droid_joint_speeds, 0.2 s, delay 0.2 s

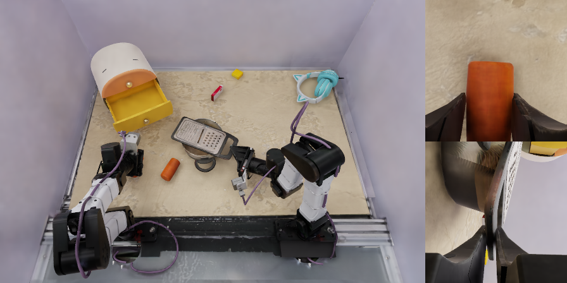R joints 30 110 13 83 -35 -99, 284 -61 79, 40 89 -22, 9 20 98, 9. L joints 8 59 14 -1 11 12, 246 310 31, 69 -10 -71, -16 -99 -1, 43. Camera -161 18 974, 47 0 -88, 0 -100 0

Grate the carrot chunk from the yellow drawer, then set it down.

[0.00, 0.00, 0.00, 0.00, 0.00, 0.00, 1.00, 0.01, 0.13, -0.05, 0.18, 0.02, 0.01, 1.00]
